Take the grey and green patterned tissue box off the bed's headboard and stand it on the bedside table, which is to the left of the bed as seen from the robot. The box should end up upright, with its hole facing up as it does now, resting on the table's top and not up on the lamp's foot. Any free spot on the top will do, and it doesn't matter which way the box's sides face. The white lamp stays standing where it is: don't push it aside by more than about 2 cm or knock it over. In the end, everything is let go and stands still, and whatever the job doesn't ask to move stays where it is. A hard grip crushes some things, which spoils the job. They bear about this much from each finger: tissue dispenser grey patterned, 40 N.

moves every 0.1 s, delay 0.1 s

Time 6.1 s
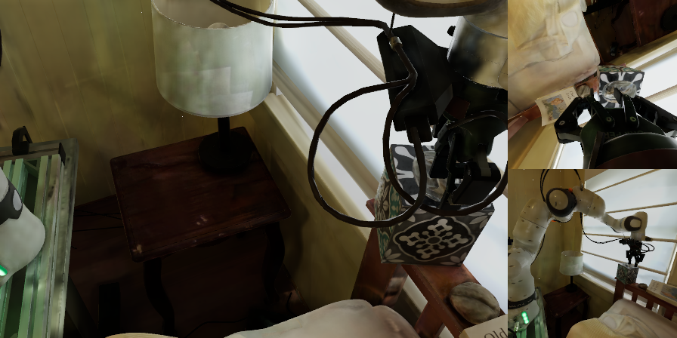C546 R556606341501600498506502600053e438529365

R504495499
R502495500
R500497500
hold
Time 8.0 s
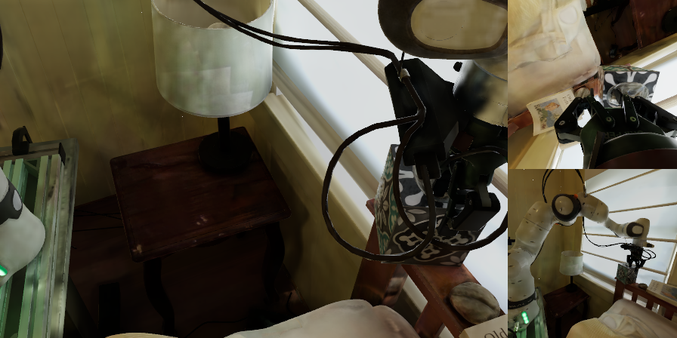C546 R557615340497600500505501600052e442533364

R500500500500501497460
R500498500499501497460
R500498499499501497469
R500497499499501498479
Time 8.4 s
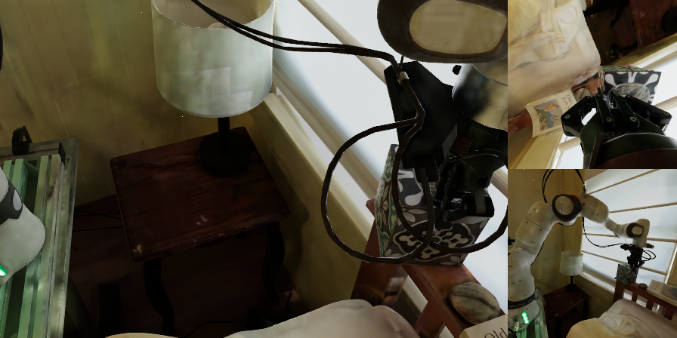C546 R557616341497600500505500600017e442533364

R499493499499501498488
R498488500
R494478498
R490468496
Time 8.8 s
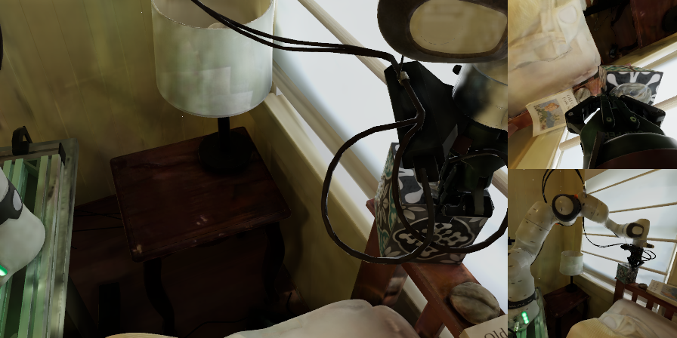C546 R557615340498600500505500600004e442533364

R489471496
R490477497
R492486498
R494493499
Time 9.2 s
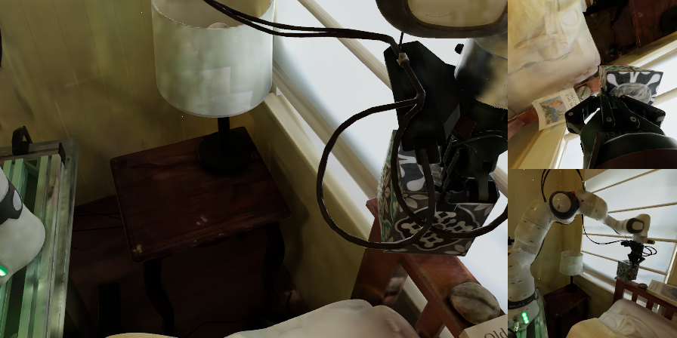C546 R556609340499600500506500600004e440531364

R494496499
R495496499
R495496499
R495497499
R495498499
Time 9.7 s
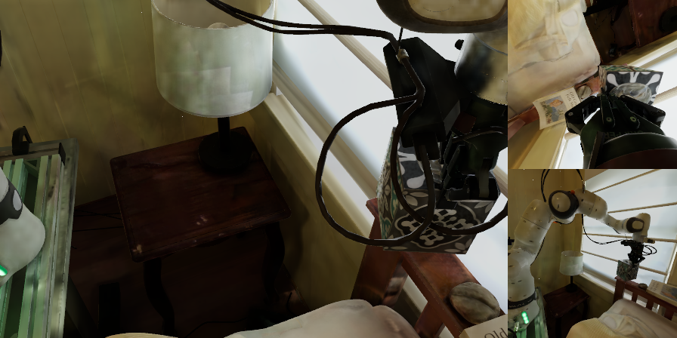C546 R556608340499600500506500600004e439530364

R495499499
R497500499
hold
hold
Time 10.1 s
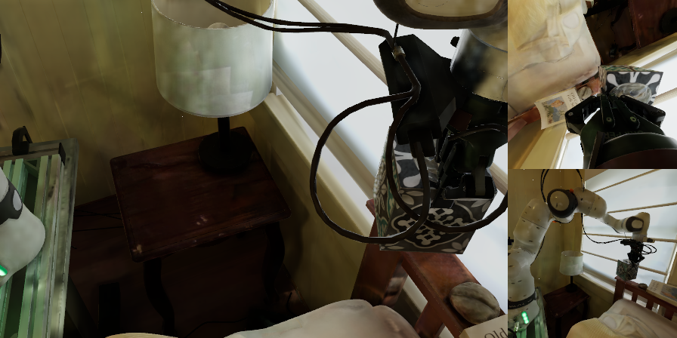C546 R554607339499600499506501600004e438530364

hold
R502501500
R502501501
R502501501
R502500501
R502500500
R502500500
R502500500
